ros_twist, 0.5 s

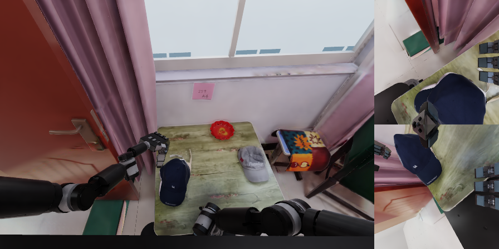R 287 -60 139, 65 71 -25, 63 -32 71, 110, tips -112 -43 143, -156 -167 133, -131 -189 133, -105 -208 125. L 571 175 225, -48 25 -84, 87 27 -42, 114, tips -112 41 144, -162 175 129, -136 197 129, -109 216 121. Base. Camera 43 -2 1143, 66 1 -75, 1 -100 0

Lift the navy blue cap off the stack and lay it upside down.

right_twist: {linear: {x: -0.001, y: 0.000, z: -0.007}, angular: {x: 0.00, y: 0.00, z: 0.00}}
right_gripper: {position: 0.109}
right_thumb: {thumb_x: 0.000, thumb_y: 0.000, thumb_z: 0.000}
right_index: {index_x: 0.000, index_y: 0.000, index_z: 0.000}
right_middle: {middle_x: 0.000, middle_y: 0.000, middle_z: 0.000}
right_ring: {ring_x: 0.000, ring_y: 0.000, ring_z: 0.000}
left_twist: {linear: {x: 0.007, y: -0.017, z: -0.032}, angular: {x: -0.01, y: 0.00, z: 0.00}}
left_gripper: {position: 0.114}
left_thumb: {thumb_x: 0.000, thumb_y: 0.000, thumb_z: 0.000}
left_index: {index_x: 0.000, index_y: 0.000, index_z: 0.000}
left_middle: {middle_x: 0.000, middle_y: 0.000, middle_z: 0.000}
left_ring: {ring_x: 0.000, ring_y: 0.000, ring_z: 0.000}
cmd_vel: {linear: {x: 0.000, y: 0.000}, angular: {z: 0.000}}
